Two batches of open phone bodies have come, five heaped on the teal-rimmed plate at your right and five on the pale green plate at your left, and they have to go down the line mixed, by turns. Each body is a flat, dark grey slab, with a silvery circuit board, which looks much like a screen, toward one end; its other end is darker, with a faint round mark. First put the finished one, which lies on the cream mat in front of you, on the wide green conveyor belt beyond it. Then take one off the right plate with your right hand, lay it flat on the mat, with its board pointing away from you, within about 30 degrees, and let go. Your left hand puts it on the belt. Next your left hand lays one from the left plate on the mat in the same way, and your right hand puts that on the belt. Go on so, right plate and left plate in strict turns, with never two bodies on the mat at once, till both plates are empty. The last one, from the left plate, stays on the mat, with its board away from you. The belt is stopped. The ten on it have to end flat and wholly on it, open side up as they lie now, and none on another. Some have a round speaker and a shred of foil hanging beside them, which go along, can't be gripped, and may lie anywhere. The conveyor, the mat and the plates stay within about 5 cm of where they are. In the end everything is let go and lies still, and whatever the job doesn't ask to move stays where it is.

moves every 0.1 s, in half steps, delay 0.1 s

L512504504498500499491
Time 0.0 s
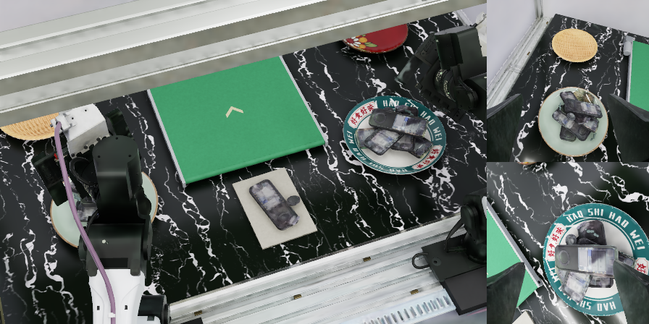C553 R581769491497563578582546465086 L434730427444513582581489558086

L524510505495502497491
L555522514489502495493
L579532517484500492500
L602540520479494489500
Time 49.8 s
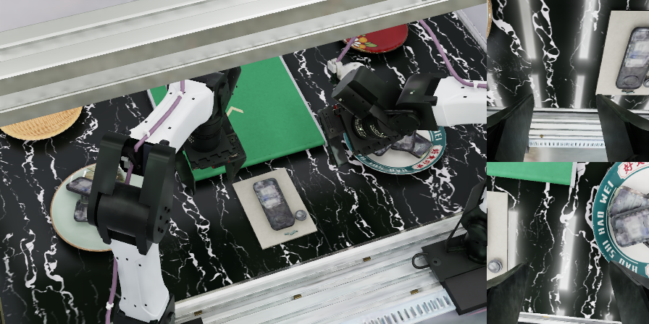C553 R543783460476580555590496544078 L476777444492597522592499539064

R367526449525528517500 L318476505543514521500
R359520452527526522500 L318480510545514522500
R377516463525524521500 L341484514543518521500
R398518471524520519500 L365486520540520518500
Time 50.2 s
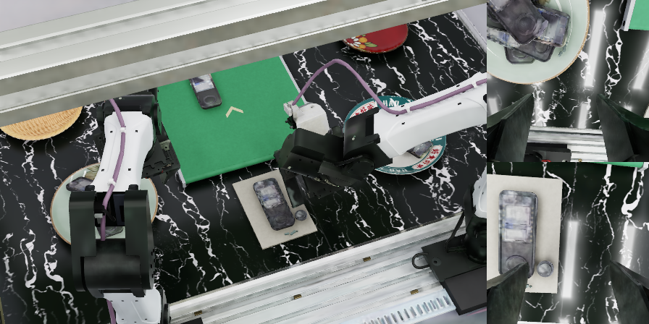C553 R523792448476575562591495541078 L447775441482591538591500542064

R436510490520518514500 L412490528531522513500
R459504502516516513500 L445494530526522511500
R477492511513514509500 L478494531519522507500
R484486514512512508500 L492494525515518505500
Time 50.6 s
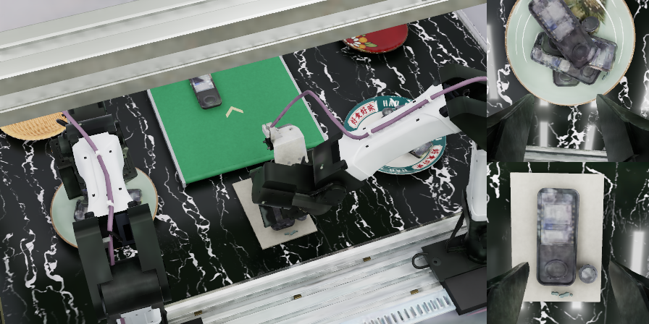C553 R516796445476572565593498536078 L435775441480586547593501537064

R487484512513508506500 L496492522514512503500
R490486511512506504500 L497492519513508502500
R493488510511506501500 L496494516511506501500
R495488511511506501500 L497492514510506503500
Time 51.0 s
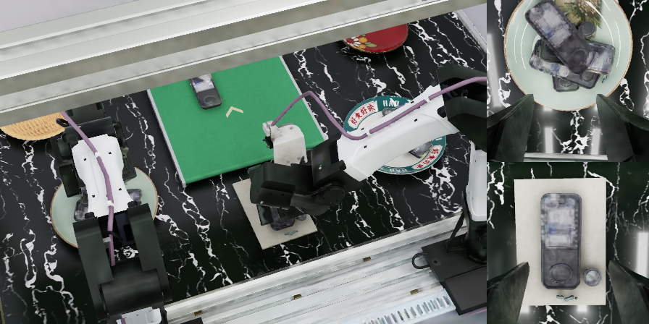C553 R515795446476570567594500534078 L435775442481585550594501535064

R496490509509504500500 L496492512508506502500
R501494507508504497500 L500494509506504501500
R504498504 L499496506
R505502503
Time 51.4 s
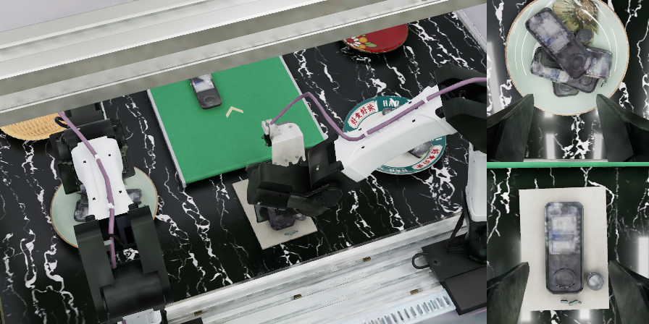C553 R514794447476567570595499533078 L434774444481583553594500533064

R504502500
R504502500
L499504497
L499504497
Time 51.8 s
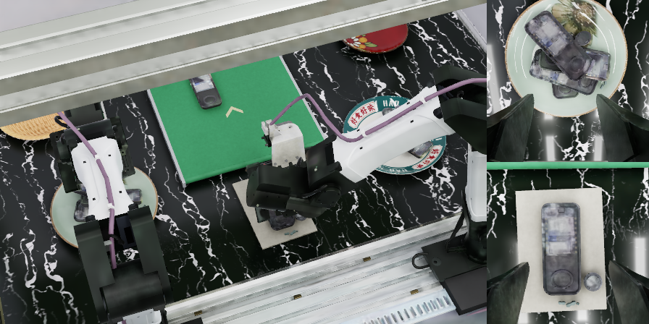C553 R515794447478567571595498532078 L434774444481582553594500533064

hold
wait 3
R496506496
R492512494
R490524493
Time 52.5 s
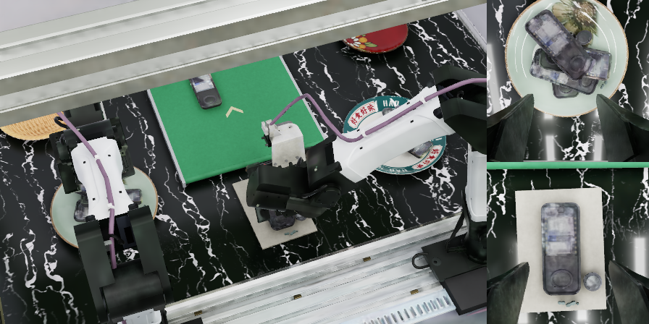C553 R515795447478567571595497532078 L434774444481582553594500533064

R487532491
R486530493
R487526496497500505500
R490520497497500505500
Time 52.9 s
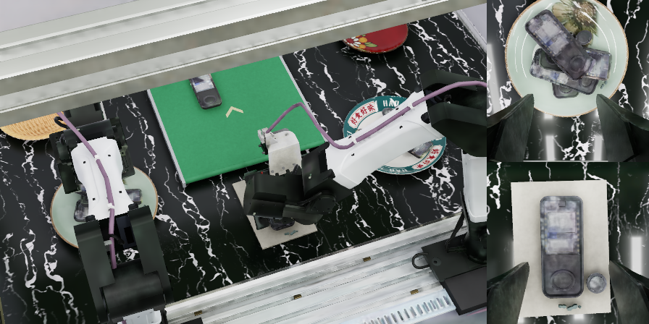C553 R514799446478568570594496533078 L434774444481582553594500533064

R495520497
R499522497
R503524499
R505522498
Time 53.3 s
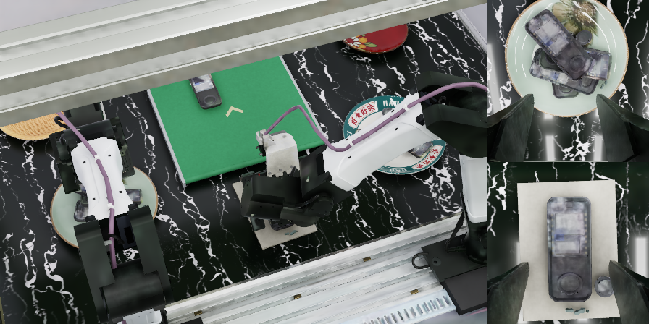C553 R512800446477567570595498533078 L434774444481582553594500533064

R507518499
R507516499
R510516498
R510516498
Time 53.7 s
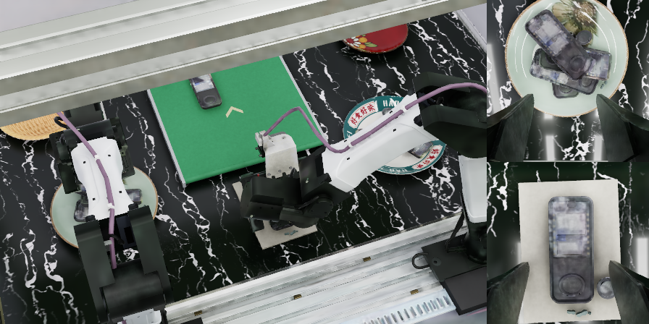C553 R512800446477567570595498533078 L434774444481582553594500533064

R509514500
R503508499
hold
hold
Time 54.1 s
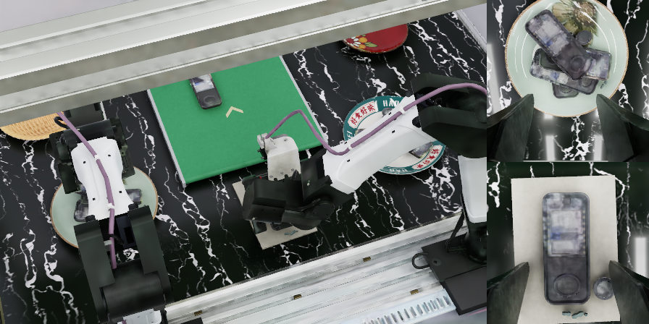C553 R513802446477568570595498533078 L434774444481582553594500533064

hold
hold
hold
hold
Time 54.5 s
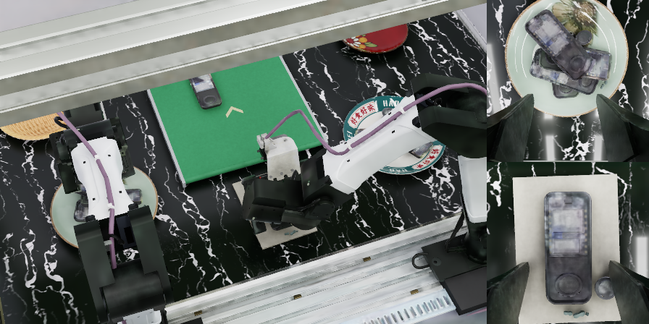C553 R513802446477568570594498533078 L434774444481582553594500533064

hold
R502500501500500500460
R503500499500500500460
R501500498500500500460
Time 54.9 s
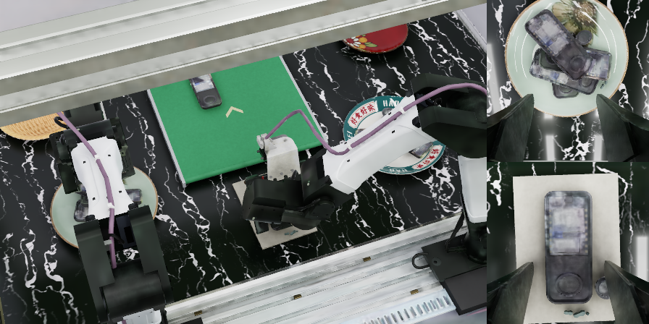C553 R513802446477568569594498533046 L434774444481583553594500533064

R500498500502500501460
R500498500502500501460
R499498502502500501460
R499490502
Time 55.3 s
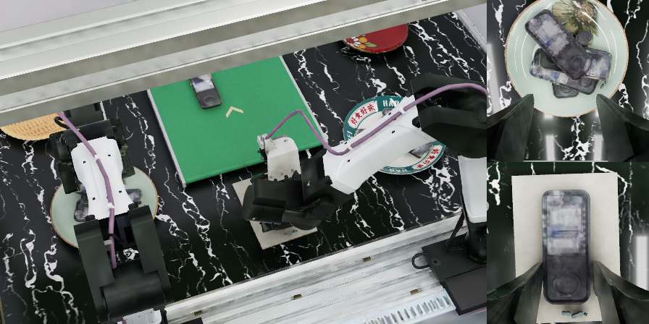C553 R514802446478568569594497533047 L434774444481583553594500533064

R501480503
R500454504
R500430509
R496408534
R485390557
R479396604501498507490
R481412636
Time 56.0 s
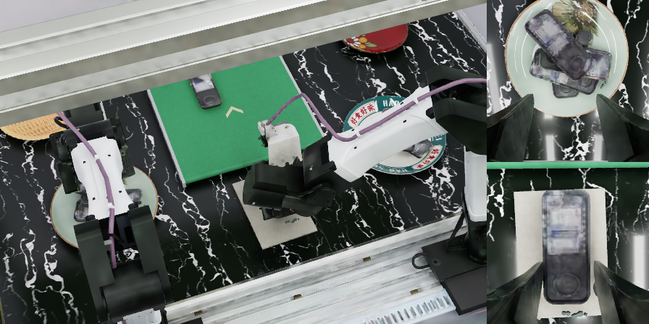C553 R514792455480569570595498530047 L434774444481583553594500533064

R479430657502494501490
R469434665501490503490
R456434668504486506490
R453444671504482504490
